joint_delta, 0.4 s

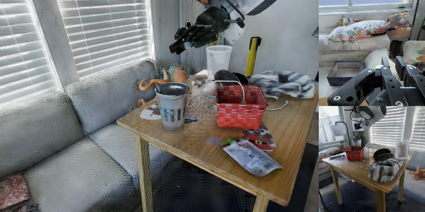R joints 24 -1 -24 -120 73 100 62, 533 241 231, 0 95 -32, 100 0 0, 18. Camera 143 596 346, 71 -52 -48, -62 -78 -7

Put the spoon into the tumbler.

done
